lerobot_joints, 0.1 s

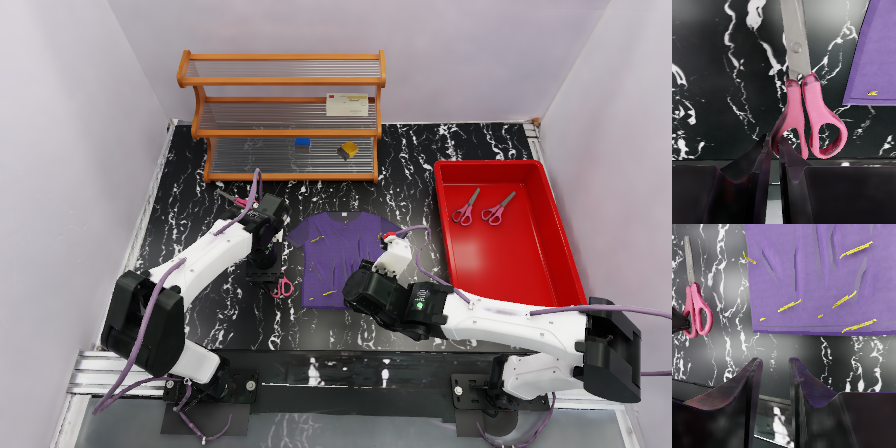R joints 71 78 53 -26 32 73, 177 10 137, 68 32 -66, -4 -88 -47, 21. L joints -24 86 59 -58 -1 -26, 208 198 76, 9 -2 -100, 2 -100 2, 6. Camera -142 32 947, 51 2 -86, 2 -100 -1
{"right_j1.pos": 71.3, "right_j2.pos": 78.3, "right_j3.pos": 53.3, "right_j4.pos": -26.5, "right_j5.pos": 32.3, "right_j6.pos": 73.1, "right_grip.pos": 24, "left_j1.pos": -24.4, "left_j2.pos": 85.8, "left_j3.pos": 58.5, "left_j4.pos": -58.4, "left_j5.pos": -1.4, "left_j6.pos": -25.7, "left_grip.pos": 8}

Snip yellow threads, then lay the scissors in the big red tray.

{"right_j1.pos": 75.4, "right_j2.pos": 82.6, "right_j3.pos": 57.1, "right_j4.pos": -27.8, "right_j5.pos": 35.7, "right_j6.pos": 76.7, "right_grip.pos": 24, "left_j1.pos": -27.6, "left_j2.pos": 82.2, "left_j3.pos": 57.8, "left_j4.pos": -59.0, "left_j5.pos": 2.3, "left_j6.pos": -22.4, "left_grip.pos": 0}
